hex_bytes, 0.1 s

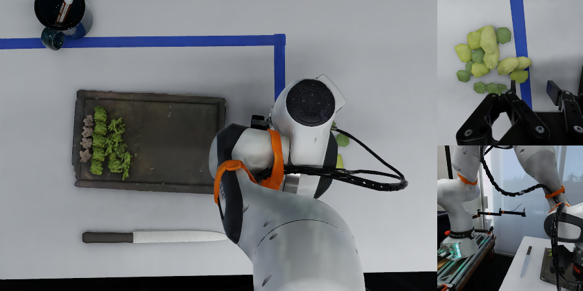R 134 1045 99, 1 100 -3, -99 1 12, 54. Camera 1117, 0 100 7, 100 0 0

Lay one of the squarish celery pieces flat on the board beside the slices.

8007E38107FE8037AF658
